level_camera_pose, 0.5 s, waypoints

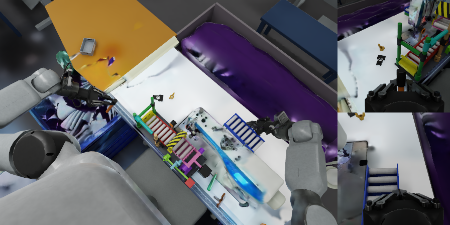R 375 1012 315, -35 86 38, 75 1 66, 3. L -255 937 393, 74 68 2, 3 0 -100, 20. Camera 1086, 0 94 34, 100 0 0
R594753329465586538575501566003 L436734348574568502503500400020

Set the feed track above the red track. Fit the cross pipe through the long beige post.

R576707340453573549572499570000 L436734348574568502503500400000
